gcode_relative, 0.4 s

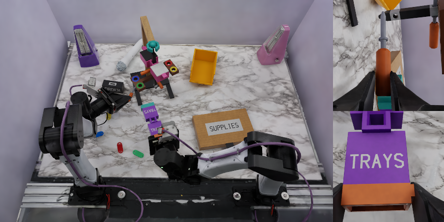R 200 77 101, 92 32 -23, 32 -95 -4, 55. L 359 210 112, 72 -68 -13, -6 -25 97, 12. Camera -175 60 936, 50 -1 -87, 0 -100 1

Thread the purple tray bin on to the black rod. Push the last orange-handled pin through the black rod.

T1 G91 G1 X-0.2 Y0.7 Z0.5 A0.0 B0.0 C0.0 S42.6
T2 G91 G1 X0.0 Y0.0 Z0.0 A0.0 B0.0 C0.0 S0.0
